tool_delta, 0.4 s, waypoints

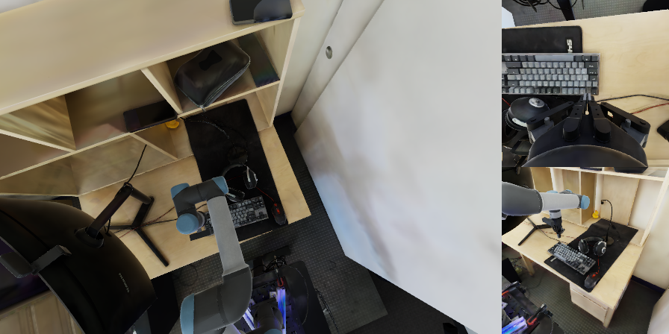R -243 1061 -90, 0 100 1, -96 0 -28, 1. Camera 1178, 0 99 16, 100 0 0

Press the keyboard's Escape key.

R487527548500501500499
